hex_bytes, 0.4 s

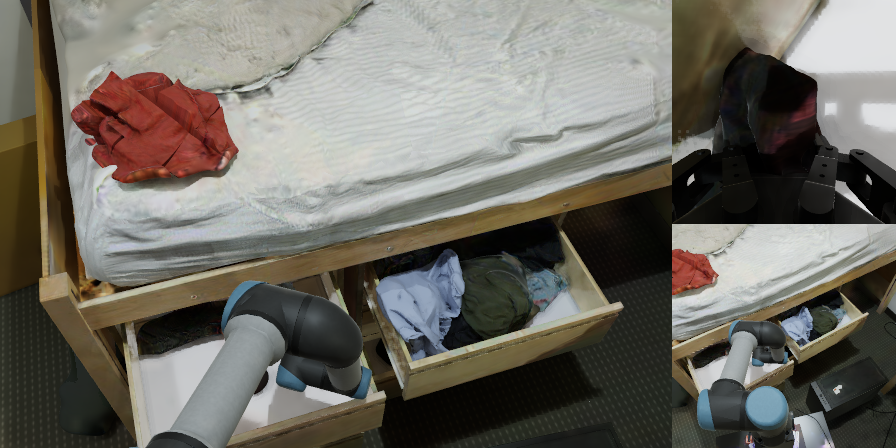R -30 1685 856, 17 95 27, -53 32 -79, 47. Camera 1106, 0 80 60, 100 0 0

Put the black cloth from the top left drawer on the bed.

8AF8B75397FD7EF806F95
